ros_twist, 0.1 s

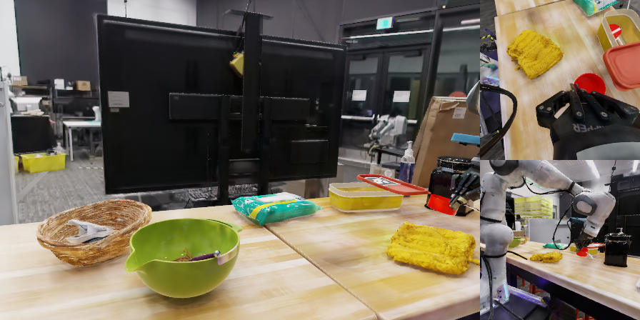R 295 -357 67, 31 50 -81, 84 -54 -1, 6. Camera -31 618 318, 79 -58 -17, -59 -81 3

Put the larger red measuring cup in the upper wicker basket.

twist: {linear: {x: 0.071, y: 0.225, z: 0.162}, angular: {x: -0.07, y: 0.01, z: 1.35}}
gripper: {position: 0.000}
